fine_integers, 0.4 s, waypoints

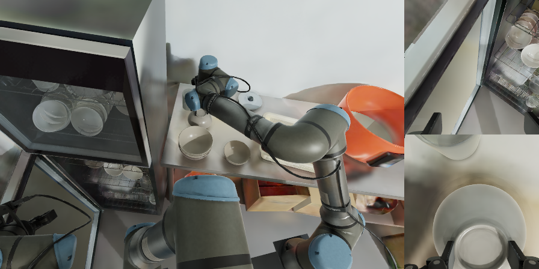R 727 -36 104, -1 0 -100, 3 -100 0, 60. L 288 619 173, 49 19 -85, 36 -93 0, 88. Camera 46 195 939, 53 -20 -82, -21 -97 10
72680,-3582,10378,31369,476,-195,5977,28807,61926,17305,-28737,-5326,-8246,8757

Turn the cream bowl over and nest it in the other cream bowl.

72739,-3527,13091,31404,481,-117,1981,28803,61917,17287,-28747,-5330,-8252,8760
